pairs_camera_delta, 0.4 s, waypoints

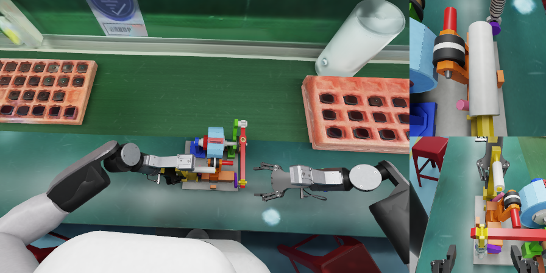R 160 134 642, -83 14 54, 4 -95 32, 69. L -79 134 770, 52 30 80, -5 94 -33, 20. Camera 841, 0 -33 -94

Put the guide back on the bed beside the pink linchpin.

R: position x=+0 y=+0 z=+0 grip=+2 | L: position x=+6 y=+1 z=+1 rotation rx=-0.1 ry=-0.1 rz=-0.1 grip=-16
